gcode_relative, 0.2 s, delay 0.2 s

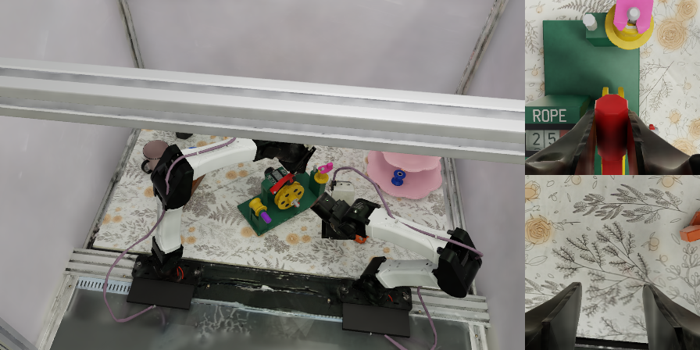R 144 -176 106, 62 6 -79, 9 -100 0, 41. L 300 -60 195, 46 -54 -71, -76 -65 0, 18. Camera -585 -59 1262, 62 8 -78, 13 -99 0

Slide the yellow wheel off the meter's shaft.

T1 G91 G1 X3.7 Y11.3 Z0.2 A-2.7 B-4.7 C6.0 S46.9
T2 G91 G1 X0.0 Y0.0 Z0.0 A0.0 B0.0 C0.0 S0.0
